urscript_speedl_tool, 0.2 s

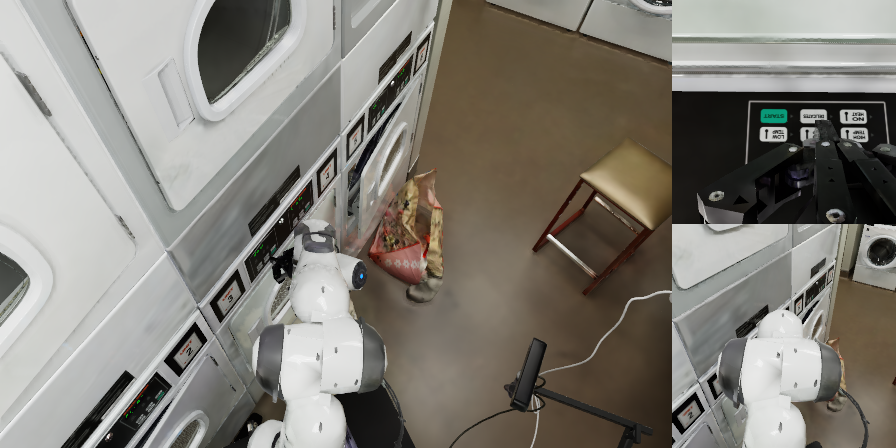R -182 1277 683, -70 57 44, -53 0 -85, 0. Camera 2260, 0 84 54, 100 0 0

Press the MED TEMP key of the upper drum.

speedl(in_tool([0.000, -0.007, 0.026, 0.01, 0.00, 0.01]), a=5)
rq_move(255)
